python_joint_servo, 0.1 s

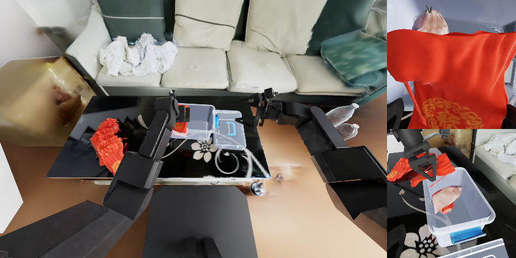R joints -19 32 13 -77 -37 67 20, 543 -166 289, 31 91 -29, 95 -33 0, 99. L joints 17 -2 -20 90 10 21 -86, 561 105 199, 30 -13 -95, 0 -99 13, 92. Torso joints 140. Base. Camera 217 27 696, 50 1 -86, 0 -100 -1
right.servo_j([-0.332, 0.558, 0.231, -1.342, -0.643, 1.169, 0.342])
right.gripper.move(0.099)
left.servo_j([0.303, -0.035, -0.341, 1.571, 0.177, 0.373, -1.509])
left.gripper.move(0.092)
torso.move(0.140)
base.move(0.000, 0.000, 0.000)

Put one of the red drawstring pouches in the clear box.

left.servo_j([0.340, -0.035, -0.387, 1.533, 0.196, 0.396, -1.498])
left.gripper.move(0.089)
